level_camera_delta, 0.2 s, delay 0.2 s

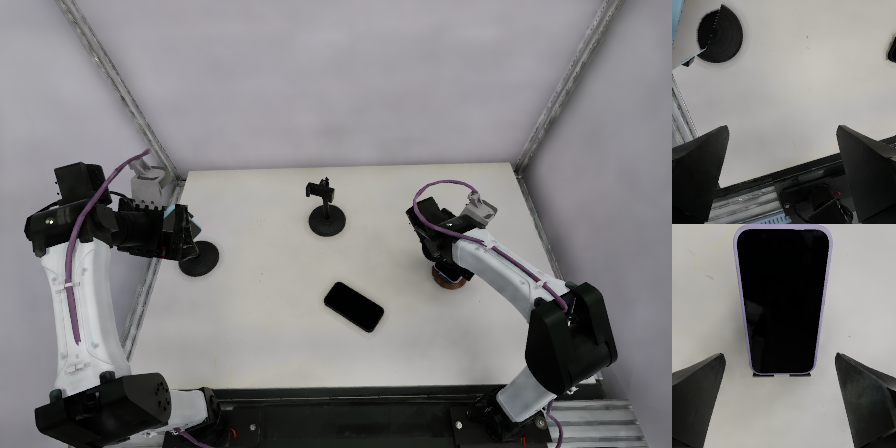R 272 767 439, 57 67 48, 66 -3 -75, 91. L -341 610 376, 23 80 56, 96 -11 -24, 90. Camera 904, -2 82 57, 100 2 0

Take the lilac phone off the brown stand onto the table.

R504489507506501500501 L456490528520529507501
